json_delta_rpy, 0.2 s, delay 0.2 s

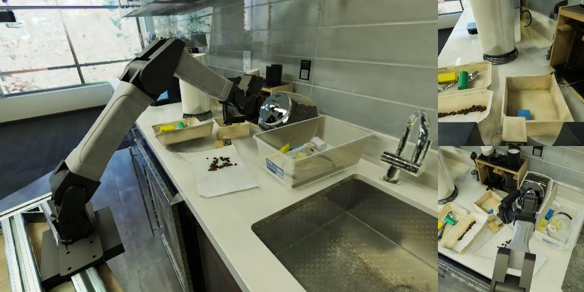R 545 208 106, 28 90 -34, 94 -33 -7, 25. Camera 73 -462 418, 47 76 -45, 83 -56 -6

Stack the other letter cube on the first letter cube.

{"arm": {"position": {"x": 0.1, "y": 0.2, "z": 0.7}, "rotation": {"roll": 0.1, "pitch": -0.2, "yaw": 0.1}, "grip": 0.00}}
